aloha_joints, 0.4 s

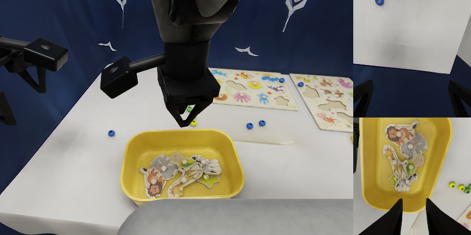R joints -132 34 -83 -123 67 53 -54, 275 53 174, 1 2 -100, 97 24 1, 28. L joints -95 106 -73 -128 9 13 -92, 304 341 179, -4 0 -100, -100 -1 4, 90. Torso joints 400. Base. Camera 61 61 390, 70 0 -72, 0 -100 0
[-1.655, 1.856, -1.282, -2.233, 0.162, 0.231, -1.602, 1.00, -2.298, 0.586, -1.451, -2.143, 1.169, 0.928, -0.940, 0.31, 0.400, 0.000, 0.000, 0.000]

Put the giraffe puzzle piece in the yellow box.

[-1.655, 1.856, -1.282, -2.233, 0.162, 0.231, -1.602, 1.00, -2.300, 0.585, -1.453, -2.147, 1.169, 0.935, -0.943, 0.33, 0.400, 0.000, 0.000, 0.000]
